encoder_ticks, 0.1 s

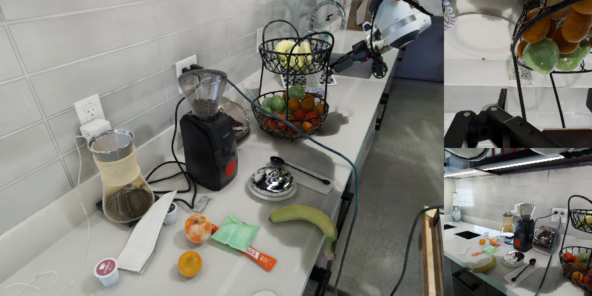R joints -64 42 0 -78 64 125 -104, 488 -657 219, 79 4 -61, -4 100 0, 85. Camera 299 527 585, 43 -73 -53, -87 -48 -5
1320,2530,2049,1159,2776,3476,861,85

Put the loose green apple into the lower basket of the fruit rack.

1316,2503,2048,1119,2770,3460,834,84
